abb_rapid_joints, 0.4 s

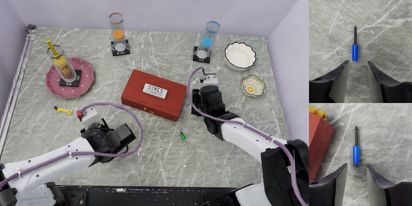R joints 21 93 42 7 13 10, 369 -200 36, 73 4 -68, 7 -100 1, 32. L joints -51 83 46 -47 -41 -84, 213 170 53, 56 35 -76, 55 -83 2, 32. Camera 11 12 851, 40 -4 -92, 1 -100 5
T_ROB_R: MoveAbsJ [20.6,93.2,41.7,7.2,12.5,10.1], vmax, fine, tool0;
T_ROB_R: g_MoveTo 31.5;
T_ROB_L: MoveAbsJ [-51.3,83.2,45.5,-47.1,-40.5,-83.5], vmax, fine, tool0;
T_ROB_L: g_MoveTo 31.8;

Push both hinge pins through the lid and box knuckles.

T_ROB_R: MoveAbsJ [20.0,96.2,40.0,14.8,11.5,9.2], vmax, fine, tool0;
T_ROB_R: g_MoveTo 31.2;
T_ROB_L: MoveAbsJ [-49.9,84.8,41.3,-41.0,-39.5,-81.0], vmax, fine, tool0;
T_ROB_L: g_MoveTo 31.3;
